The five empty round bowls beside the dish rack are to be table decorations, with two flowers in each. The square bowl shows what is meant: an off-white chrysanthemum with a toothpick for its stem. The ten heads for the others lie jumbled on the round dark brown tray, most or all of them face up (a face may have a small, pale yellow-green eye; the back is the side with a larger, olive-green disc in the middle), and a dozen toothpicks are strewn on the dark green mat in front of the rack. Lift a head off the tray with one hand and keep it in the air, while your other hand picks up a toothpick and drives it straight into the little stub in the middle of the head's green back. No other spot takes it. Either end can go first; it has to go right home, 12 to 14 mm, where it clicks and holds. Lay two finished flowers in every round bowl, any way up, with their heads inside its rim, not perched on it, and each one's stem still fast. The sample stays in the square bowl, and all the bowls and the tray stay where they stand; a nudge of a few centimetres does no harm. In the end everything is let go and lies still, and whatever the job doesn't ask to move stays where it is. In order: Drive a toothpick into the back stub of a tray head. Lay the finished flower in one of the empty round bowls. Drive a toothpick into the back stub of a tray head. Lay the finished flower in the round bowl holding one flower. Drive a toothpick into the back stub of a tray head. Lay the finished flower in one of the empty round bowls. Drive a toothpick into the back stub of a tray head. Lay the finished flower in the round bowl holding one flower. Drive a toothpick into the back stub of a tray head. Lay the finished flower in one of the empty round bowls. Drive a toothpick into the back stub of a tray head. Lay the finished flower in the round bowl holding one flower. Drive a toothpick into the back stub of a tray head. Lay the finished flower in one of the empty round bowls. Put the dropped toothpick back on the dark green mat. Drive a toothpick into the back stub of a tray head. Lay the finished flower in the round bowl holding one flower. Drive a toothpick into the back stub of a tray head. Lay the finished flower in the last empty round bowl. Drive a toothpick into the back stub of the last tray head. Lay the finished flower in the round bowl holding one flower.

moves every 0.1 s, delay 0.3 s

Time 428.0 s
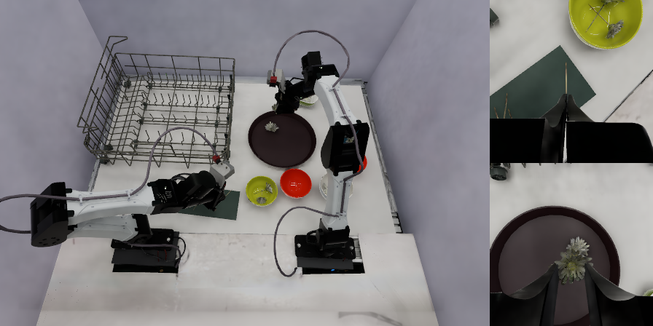C563 R537702412429569515515494599029 L494718333561565546570483430000

R491443470511501501500 L514462498512519484500
R490440465512502501500 L520456498512521481500
R490438458512502502500 L531447501511523478500
R491436454513502503500 L540437502511524475500
R493437452513502503500 L547429504511526473500
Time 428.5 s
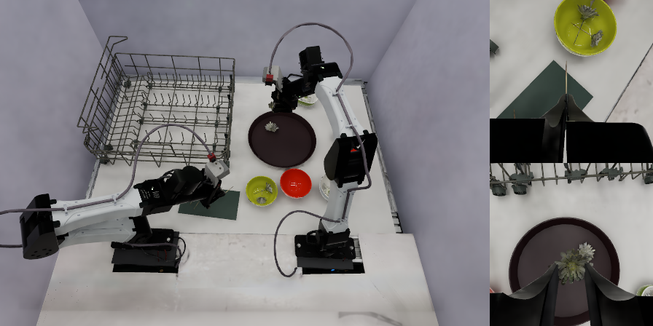C563 R532688403430568519514488598029 L494711334575553540555484418000

R497454467511502503500 L540435502510521477500
R498458466510502503500 L540430503511521475500
R499462463509503503500 L536429503512522475500
R500459454510503504500 L538426508513524474500
R500453450512502505500 L533428510515523475500
